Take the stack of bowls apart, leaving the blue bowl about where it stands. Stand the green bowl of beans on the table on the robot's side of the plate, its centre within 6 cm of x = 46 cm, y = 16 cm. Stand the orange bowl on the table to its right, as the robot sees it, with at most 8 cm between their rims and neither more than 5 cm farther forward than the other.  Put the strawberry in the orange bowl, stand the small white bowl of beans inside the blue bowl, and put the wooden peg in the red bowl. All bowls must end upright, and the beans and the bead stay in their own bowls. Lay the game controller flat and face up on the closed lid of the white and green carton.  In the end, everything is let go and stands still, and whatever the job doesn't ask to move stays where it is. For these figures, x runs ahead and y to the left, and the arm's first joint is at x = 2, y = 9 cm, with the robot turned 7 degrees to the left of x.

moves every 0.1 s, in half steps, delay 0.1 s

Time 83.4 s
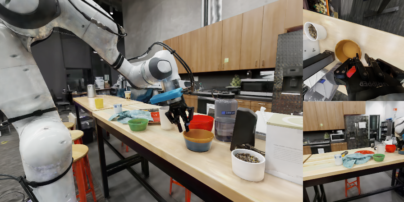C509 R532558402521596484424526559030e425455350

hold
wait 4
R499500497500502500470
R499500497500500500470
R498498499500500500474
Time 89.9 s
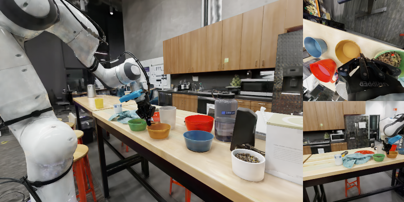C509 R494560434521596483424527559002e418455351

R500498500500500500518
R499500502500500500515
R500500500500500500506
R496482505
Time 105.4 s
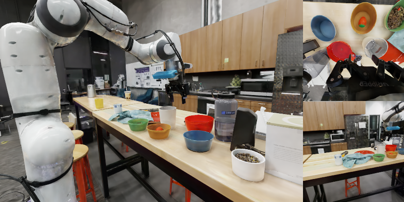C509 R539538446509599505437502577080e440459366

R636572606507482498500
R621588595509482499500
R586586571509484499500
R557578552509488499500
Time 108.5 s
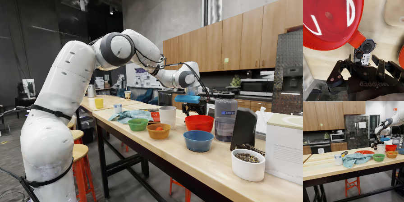C509 R561569464508599510427500569080e463476386

R501498503504500495500
R502496501504500495460
R500496500503500497460
R498498499503500497460
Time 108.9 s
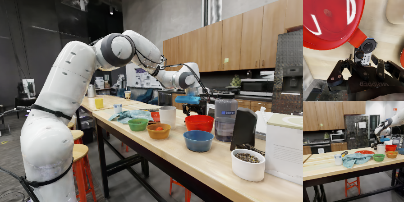C509 R562569465510599510427500569071e463476386

R495500496501500498460
R494500494500500500460
R494500494500498500460
R499492504500500500460
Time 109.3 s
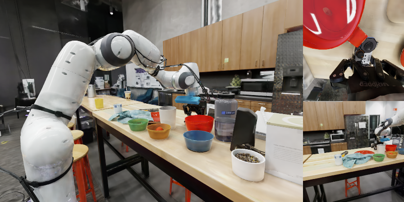C509 R562569465511599511427500569058e463476386

R504482514
R509470524
R513456531
R517432533
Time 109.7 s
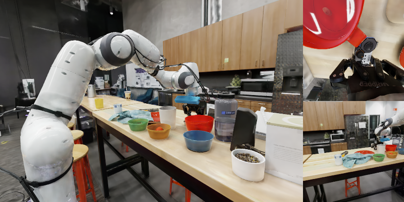C509 R562568466511599512427500568058e463475386

R518414529
R515398526
R514388521
R511400518
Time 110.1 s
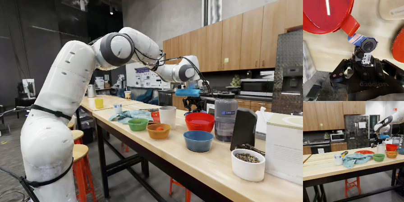C509 R563558469511599513426499567058e463475386

R508414513
R507444511
R506468506496504501490
R505484506496504501490
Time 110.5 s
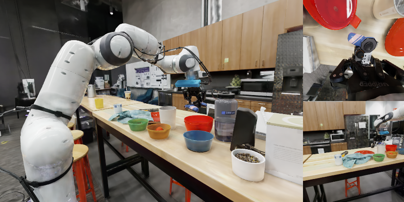C509 R564546470511598514426499567058e463475386

R505490504496504501490
R505492504496504501490
R505492504496504501490
R508490507496504501490
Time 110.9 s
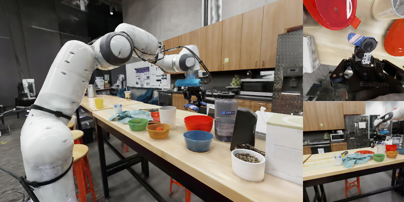C509 R563546470510599513426499567058e463475386

R510490507
R510494507
R510498503
R506502500
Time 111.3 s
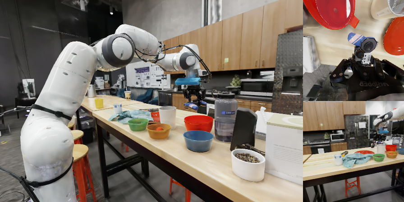C509 R564545471510599512427499568058e464477387

R503502497
R501500496
R499498496
R499498497
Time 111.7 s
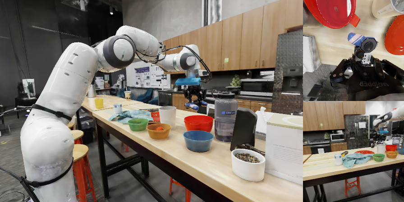C509 R565545471511599511427500568058e464477388

R497498497
R496498499
R496498499
R496498499
R497498497
R497498497
R497498497
R497498497
R497498497
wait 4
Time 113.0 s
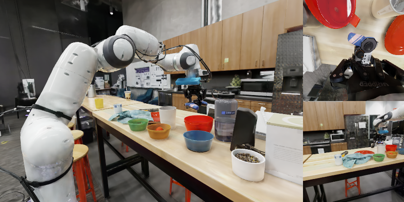C509 R565545471511599511427500568058e464477388

R499504497
hold
hold
hold
hold
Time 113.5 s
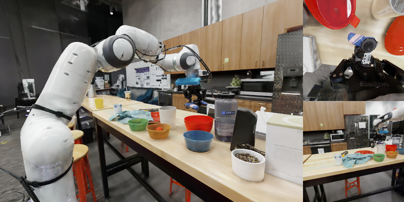C509 R564545471510599511427500568058e464477388

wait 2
R499480496503506499490
R498462487503512499490
R491420470503526499490
R483386455500536500490
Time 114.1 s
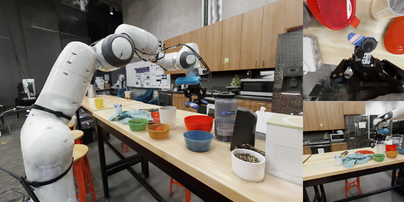C509 R565541469512599511430500571058e462475386

R479360433499546502490
R481346421499554502490
R494352400500562500490
R507366387498566499490
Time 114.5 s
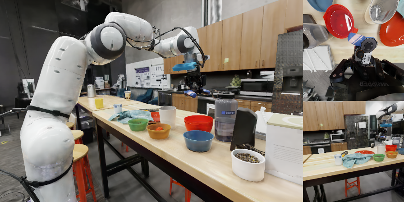C509 R563523459513599509446499584058e458470381

R523398369497568501490
R535424358499568502490
R550458350499564502490
R558480344499562502490
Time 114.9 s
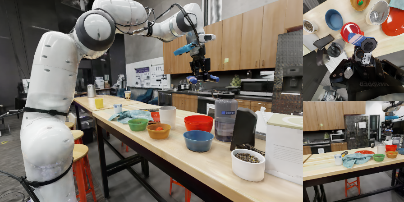C509 R566505435516599504480500598058e454465374

R562504343499560502490
R562518343499556502490
R562526345499554502490
R563528348500554500490
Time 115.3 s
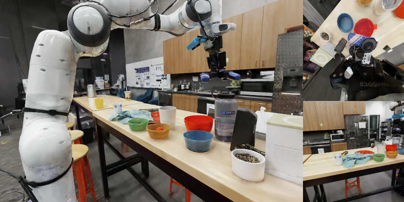C509 R575505411515599499506500600058e455464369

R566526351501554498490
R572526353501554498490
R578526355501552496490
R583528356501552496490
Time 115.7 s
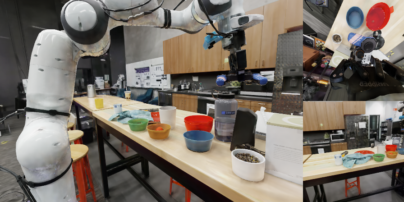C509 R583508381513599493536502593058e459465364

R588530360501552496490
R594530362501550496490
R596544371501552496490
R596560377501552496490
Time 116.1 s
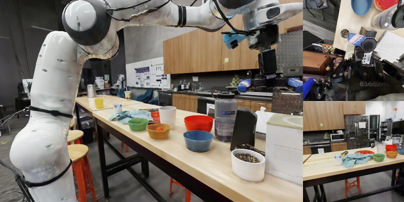C509 R590512359512599491556501583058e464467361

R585578411501538498490
R575590442501524498490
R559582479499512496490
R546570502499506496490
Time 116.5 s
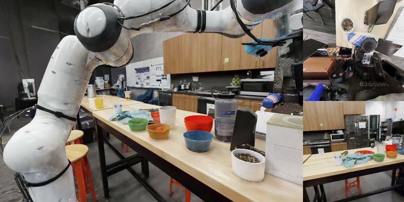C509 R598523342509599489570502571058e472473359

R533542515
R524522518
R519508519
R517504520
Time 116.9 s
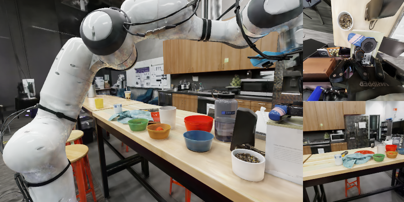C509 R601530341509599487571503570058e475475360

R517504520
R515506517
R513506511
R510506503
